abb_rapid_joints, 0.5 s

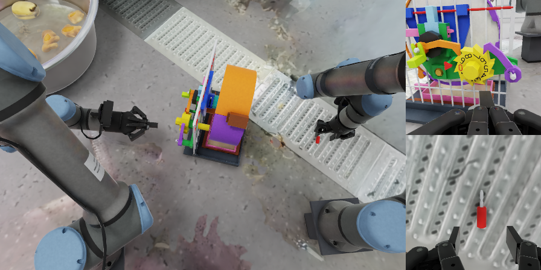R joints -81 -124 -119 -207 -90 -150, 333 -461 63, 0 0 -100, -37 -93 0, 54. L joints -60 -126 -126 -96 37 -190, 383 203 165, -10 -99 -14, -99 11 -3, 1. Camera 43 84 973, 34 -6 -94, -8 -100 3
T_ROB_R: MoveAbsJ [-81.1,-124.3,-118.5,-207.2,-90.1,-150.3], vmax, fine, tool0;
T_ROB_R: g_MoveTo 54.3;
T_ROB_L: MoveAbsJ [-59.7,-125.6,-125.6,-95.5,36.8,-189.7], vmax, fine, tool0;
T_ROB_L: g_MoveTo 0.8;

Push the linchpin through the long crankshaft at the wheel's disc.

T_ROB_R: MoveAbsJ [-81.1,-126.2,-118.6,-205.3,-90.0,-150.3], vmax, fine, tool0;
T_ROB_R: g_MoveTo 36.4;
T_ROB_L: g_MoveTo 0.2;
